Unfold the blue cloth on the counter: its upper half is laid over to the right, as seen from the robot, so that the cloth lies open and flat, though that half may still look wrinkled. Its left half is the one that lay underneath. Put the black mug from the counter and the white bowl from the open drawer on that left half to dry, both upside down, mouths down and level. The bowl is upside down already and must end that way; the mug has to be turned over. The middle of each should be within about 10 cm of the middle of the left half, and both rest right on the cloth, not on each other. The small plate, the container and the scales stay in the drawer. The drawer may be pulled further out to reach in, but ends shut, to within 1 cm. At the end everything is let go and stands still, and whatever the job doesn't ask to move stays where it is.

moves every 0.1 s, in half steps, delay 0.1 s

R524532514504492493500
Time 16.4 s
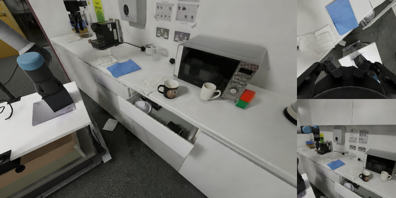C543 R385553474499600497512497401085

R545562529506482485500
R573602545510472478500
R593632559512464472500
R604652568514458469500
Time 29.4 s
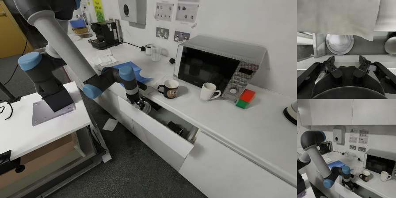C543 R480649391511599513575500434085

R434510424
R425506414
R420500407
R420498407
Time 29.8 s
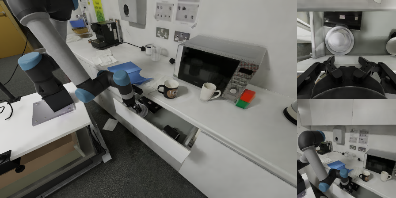C543 R473651383511599513575501434085

R422496408
R442496429
R462494450
R479494469
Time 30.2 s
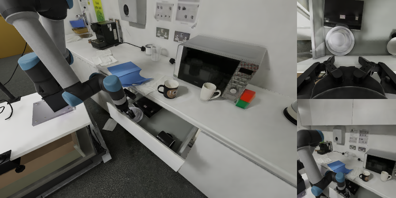C543 R464652373510599513575501434085

R491494481
R496492486
R499492490
R501492491
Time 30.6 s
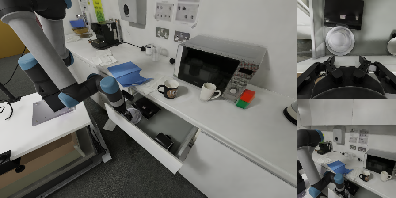C543 R462652371510599513575501434085

R502494492
R503496495
R504498498
hold
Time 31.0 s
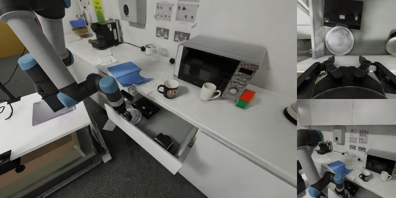C543 R462651370511599513575500434085

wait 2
R507506532499512502500
R511514564498526503500
R515522597497540505500
R514530622496548507500
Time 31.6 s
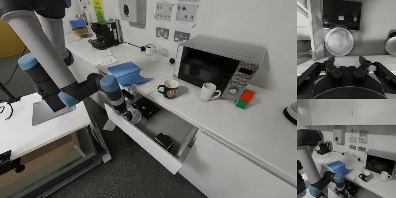C543 R463651372511599511572500431085

R511540616496544507500
R509548603497538505500
R505556577498528503500
R502560555500518504500
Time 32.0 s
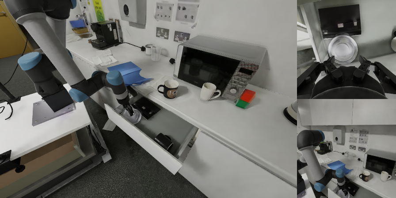C543 R465654385512599507558499419085

R501564538501510503500
R498568527501506503500
R499554518
R497540512
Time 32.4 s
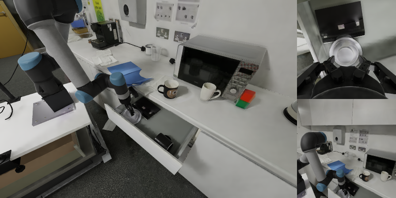C543 R466660389512599506553499415085

R497526510
R495518509
R496514507
R496510507
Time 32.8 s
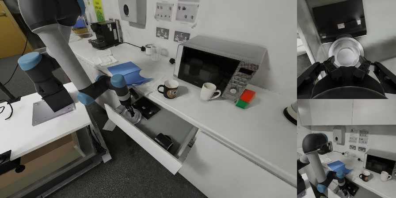C543 R466664390511599506552499415085

R497506505
R498502503
hold
hold
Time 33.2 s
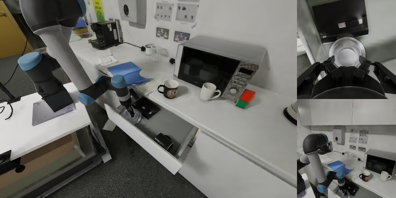C543 R466665391511599506553500415085

hold
R498498499500500500460
R500496500500500500460
R500496500500500500460
R501496498
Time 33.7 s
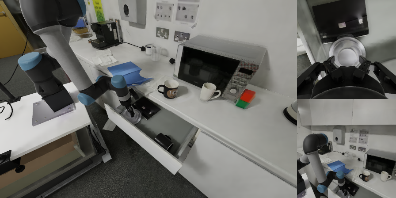C543 R466665391511599506553500415080

R501496498500500500460
R501496498500500500460
R501498498500500500460
R501498498500500500460
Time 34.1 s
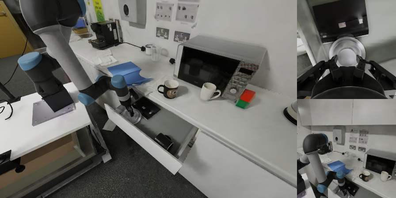C543 R466665391510599506553500415065

hold
R501472498
R501446498
R503402495
R502366492
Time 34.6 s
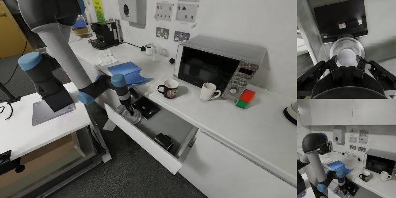C543 R466662391510599506553500415065

R503334488
R502310485
R500296484
R501286482
